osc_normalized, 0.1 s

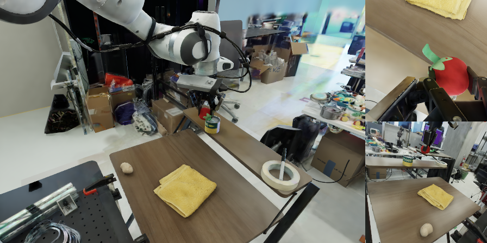R 722 114 261, 9 2 -100, -54 84 -3, 42. Camera 286 -435 649, 44 73 -52, 85 -52 0

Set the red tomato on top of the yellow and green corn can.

[0.085, 0.057, -0.015, 0.005, -0.008, -0.001, 0.95]
